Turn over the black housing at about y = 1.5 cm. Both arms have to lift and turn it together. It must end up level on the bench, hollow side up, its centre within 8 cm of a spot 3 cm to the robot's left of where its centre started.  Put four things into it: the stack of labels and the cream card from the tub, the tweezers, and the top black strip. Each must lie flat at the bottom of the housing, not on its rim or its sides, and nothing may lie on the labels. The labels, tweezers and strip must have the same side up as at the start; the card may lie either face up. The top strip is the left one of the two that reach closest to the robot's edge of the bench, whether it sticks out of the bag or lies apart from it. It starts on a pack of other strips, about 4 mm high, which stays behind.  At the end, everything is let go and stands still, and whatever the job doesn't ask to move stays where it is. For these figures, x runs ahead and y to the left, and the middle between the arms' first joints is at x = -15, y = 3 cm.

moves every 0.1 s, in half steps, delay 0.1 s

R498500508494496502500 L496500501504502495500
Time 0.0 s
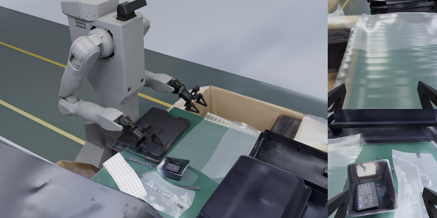C535 R495795585577533446442500418089e367788681 L561803688575540447442500419089e428788774

R493500514489494505500 L493500504508504490500
R488502525482490509500 L488502508515506483500
R482504531479488512500 L486504512518506481500
R481504539474484512500 L481504511521508477500
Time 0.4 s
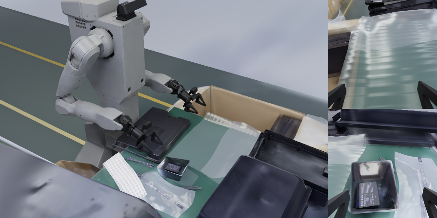C535 R495794589579530447447491416089e362787679 L559803688576538447440511421089e427786778

R480502542472482512500 L479502512523508473500
R480504545470482513500 L477504513524510472500
R480502545470482513500 L477504513525510473500
R480502545470482513500 L480504513524510474500
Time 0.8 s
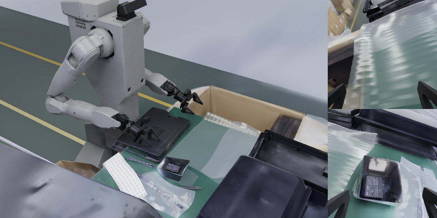C535 R493794598584526452460470413089e350782674 L554804689580531448440535429089e428782788

R478500543470482513500 L479502512523510473500
R476502543472482512500 L477502513523512473500
R471502543471482510500 L476508514524514474500
R465504541469480508500e435452450 L475508519523516473500
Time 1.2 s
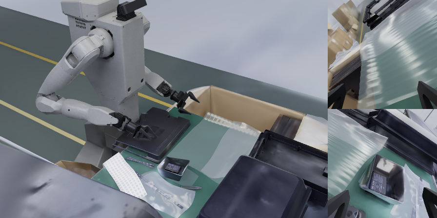C535 R489794608588523459474450417089e339775667 L549803691581524446444558441089e430778798

R460506541470480506500e434446445 L471508522521518474500
R457506541468478507500 L468508524521520477500
R457506541470480506500 L466508525521520477500
R457506541470478506500 L466506525519522475500
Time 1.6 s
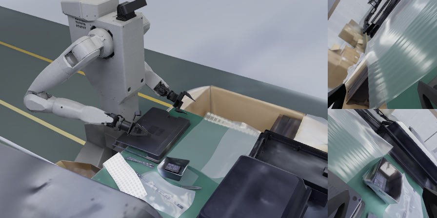C535 R482794616593518468488432428089e327765657 L543804695578518440450575458089e434771810

R456506539471478507500e452440438 L466508525519522475500e544452569
R453508534473478506500e453434426 L466510525521522477500e548448569
R450506529472474504500 L466508525521524477500
R446510524473474506500 L463506532518526476500
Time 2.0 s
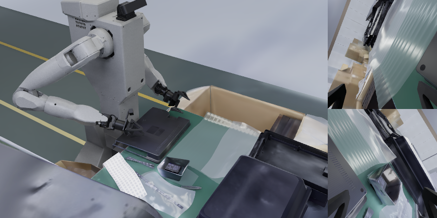C535 R474795624597515479500418442089e318754646 L535805699570513430459588476089e440762823

R441514520474474508500 L460510537516526477500
R440516518476474507500e492396325 L456514542517526479500
R439518517476474507500e530374246 L454514543517528482500e566426562
R432522514470468506500e566354203 L451514545517530482500e577420561
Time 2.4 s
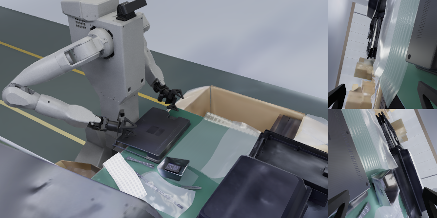C535 R465796628598516492510411456089e313742632 L527806705559511420472596492089e447750833

R415526509461460507500e596334183 L448514549517534479500e584416557
R397538504455452508500e623320177 L441520552518536481500e650396556
R381546502451446509500e642314186 L437528554516534484500
R385542497452450508500e642326215 L451522542513528487500e683408525
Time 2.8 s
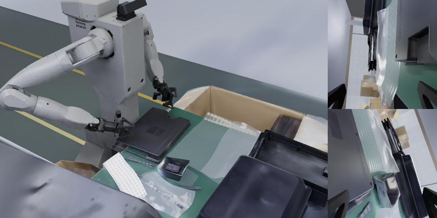C535 R461798630599516498514409462089e316733613 L517809713545512412481598504089e462737842

R374552491450444507500e646332236 L448522552513534484500e688406514
R365560485447440507500e646340261 L440530564515540483500e679404505
R366562479450442507500e637354291 L438532566516538484500e662414498
R362572477450442504500e617380330 L431542570516540487500e639426492
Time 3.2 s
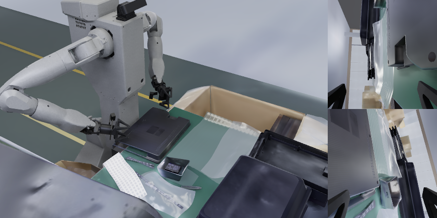C535 R454802631598519507520406473089e323723595 L510811718535514408486599510089e480728845

R360582471453444502500e597404368 L430546568515542490500e615442488
R368586468458448502500e576430401 L441546563512540492500e589460486
R396570466467460501500e555450432 L470532542508526494500e560478486
R426552465476474497500e532478464 L496520522504514495500
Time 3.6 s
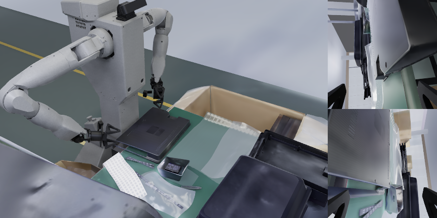C535 R437813632594523525526404493089e332715581 L495820729514521403493598521089e496719844

R459534472486486493500e512500489 L500510507497510495500
R482524483491494494500 L488514511498512497500
R493514493496496493500 L487518513502508499500e522502490
R490510499498496494500 L491512508500506500500e531500489
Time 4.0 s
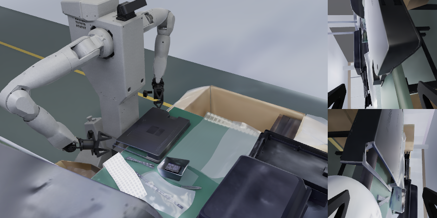C535 R428820627592524532524403505089e335713578 L493822732506521402497598521089e500719843

R490512499 L502506503498506497500e530500487
R490512499498498497500 L523504502497506492500
R491508501 L520504501500504493500
R491508501498498497500e504508499 L504506502501504497500
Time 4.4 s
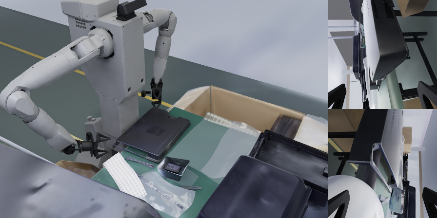C535 R426823627591523533522403506089e334715579 L491824734502521402498598521089e503720841

R491508501e504508499 L490508507500506500500
R501504494 L498506504
R509498489497500495500 L506502501e509500496
R504496495 L506498498e509500496
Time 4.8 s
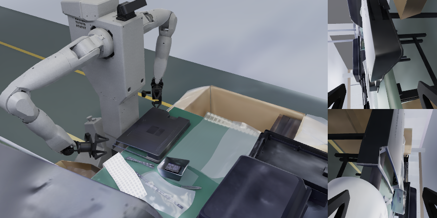C535 R424824628591523534522403507089e334716579 L489825735499521402499598521089e503719841

L511498495
L518498495
L511498498
L504500499
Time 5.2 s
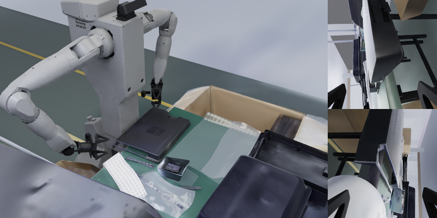C535 R425824627591522534521402507089e334716579 L489825735499521402499598521089e504720841

hold
hold
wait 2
R506508513502500496500 L493504493497500499500
R511516524503500493500 L484510484493500500500
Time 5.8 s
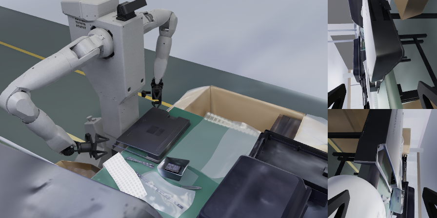C535 R425824627591521535520402508089e334717580 L489825735499521402500598521089e503721841

R522526543505502489500 L472516473488500501500
R527530554507502488500 L460518462484498501500
R532528555507502488500 L463514455482498502500
R535518549506500487500 L471512457485498503500
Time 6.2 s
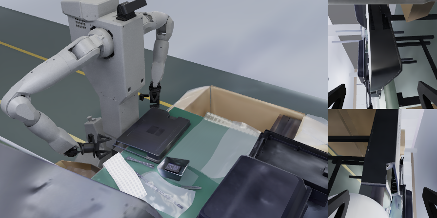C535 R428829636593514535513401505089e331727588 L485828730499513401500599513089e497728840

R528510532505500489500 L485506467491500501500
R525506519504502492500 L489504473493500500500
R524504518503500493500 L491502475493500500500
R522504519503500493500e492530534 L490504478493500500500
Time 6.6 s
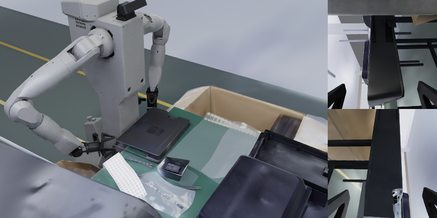C535 R433831642593507535507400503089e329737595 L482829724500506400500600506089e491736839

R519502518503500493500e490528536 L487500477
R510502515 L489500483
R502504521504500499500 L494500487497500499500
R506504513 L494500487e477516498
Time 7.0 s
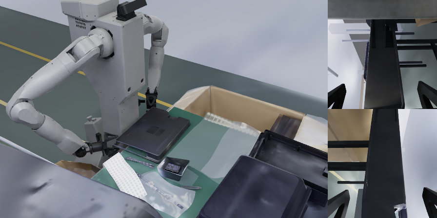C535 R437831645594503535503400501089e328741600 L480830721500503400500600503089e488739838

R511502509502500496500 L493500486496500501500e472516497
R513500513e493520526 L490502485
R513500508e492516524 L483504492
R504500507502502499460 L488502496498500501460
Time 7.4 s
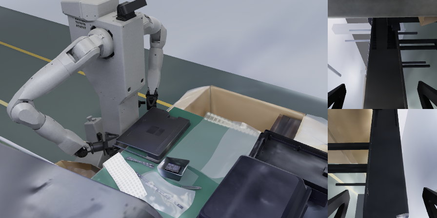C535 R439832646593500535500400501089e328744602 L480829718500501400501600501089e485742838

R495502511503500501460 L494500499498500501460
R496502505503500501460 L496500501498500501460
R498502501500500500460 L494500499500500500460
R500502500500500500460 L496498498498500501460
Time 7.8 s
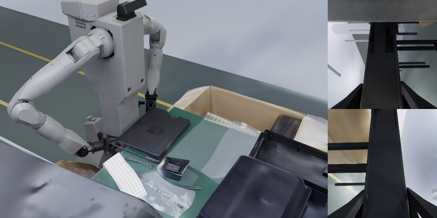C535 R439832647594500535500400500048e327745604 L480830718500501400501600501045e484742837

R500502500500500500460 L497498499498500501460
R500502500500500500460 L497498499500500500460
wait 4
R500494500 L500494500
R502486499 L502488499
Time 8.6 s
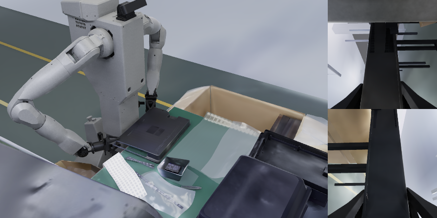C535 R439832647594500535499400500048e327744604 L480830718500501400501600501045e484742838

R502464499 L501466497
R503448501 L502446496
R503426501 L502424496
R503412501 L504410495
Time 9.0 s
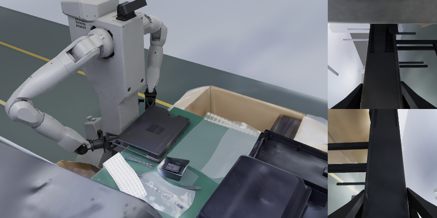C535 R439826647594501534502400499048e327740601 L479824718501503400499600503045e487737839

R505408497 L507408493
R509410496 L509410492
R523420487 L523420484
R534428479 L537428476
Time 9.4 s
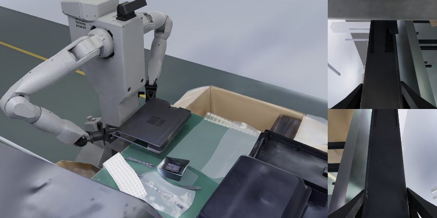C535 R440811646594502534502400499047e328728591 L481809717501503400499600503045e496726841

R547446476499500498490e529474457 L553446472497504499490e557468488
R557460477e527490468 L565460468e552478484
R547472481 L555474475496504498490
R549470477497502495490 L558472471495502496490
